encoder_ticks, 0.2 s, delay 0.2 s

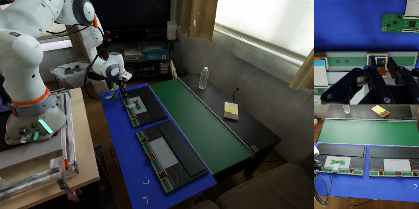R joints 49 69 -2 -100 16 171 34, 404 404 62, 1 2 -100, 3 100 2, 27. Camera 236 -642 856, 30 69 -66, 92 -40 0
2611,2833,2022,908,2227,3989,2437,27

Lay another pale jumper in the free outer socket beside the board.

2621,2843,2006,926,2226,3966,2449,0
